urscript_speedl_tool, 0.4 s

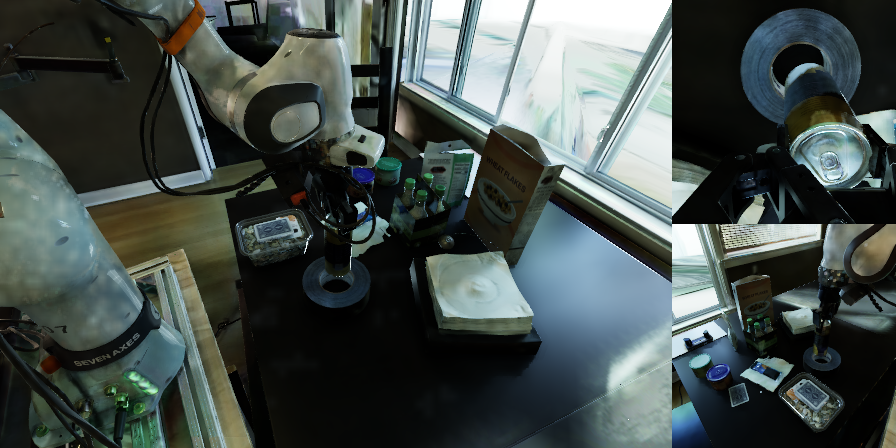R -3 428 491, 8 100 5, -43 -1 90, 53. Camera 626, -1 65 76, 100 1 0

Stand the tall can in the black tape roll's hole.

speedl(in_tool([0.004, 0.000, 0.005, 0.00, 0.00, 0.00]), a=5)
rq_move(215)
